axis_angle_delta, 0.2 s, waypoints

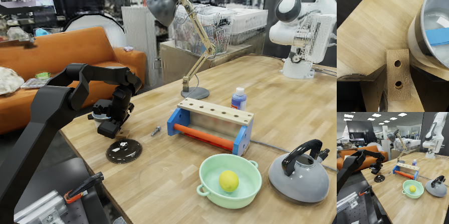R 431 295 23, -13 36 -92, 87 49 7, 38. Camera 96 -318 471, 63 61 -49, 68 -74 -5

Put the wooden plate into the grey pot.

position: 0.1 -0.4 1.6; rotation: 0.61 -0.79 0.08 0.9; gripper: 3.3
